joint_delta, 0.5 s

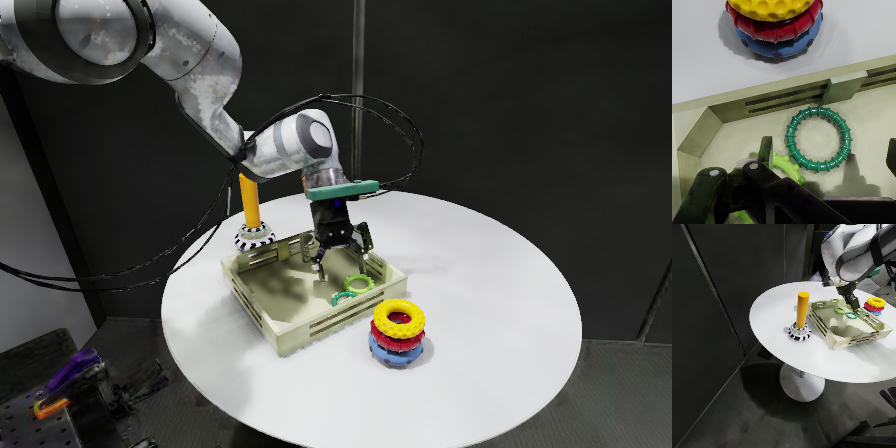R joints 10 50 -3 -84 -30 110 -41, 635 -40 60, -24 -56 -80, -91 41 -1, 84. Camera 187 -489 531, 60 64 -48, 72 -69 0

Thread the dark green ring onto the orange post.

R491514494479493538508499
